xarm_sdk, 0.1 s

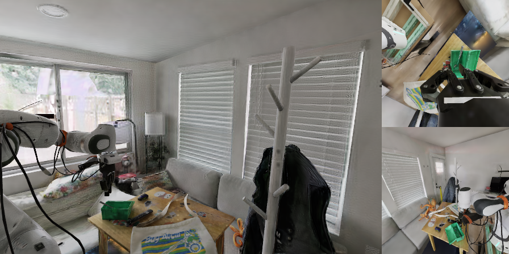R 337 229 151, 0 1 -100, 67 74 0, 30. Camera -48 -728 622, 70 70 -13, 71 -71 3
arm.set_servo_cartesian([337.0, 228.8, 151.0, 179.7, -0.2, 137.6])
arm.set_gripper_position(291)

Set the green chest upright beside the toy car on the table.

arm.set_servo_cartesian([338.0, 228.1, 151.6, 180.0, 0.1, 137.7])
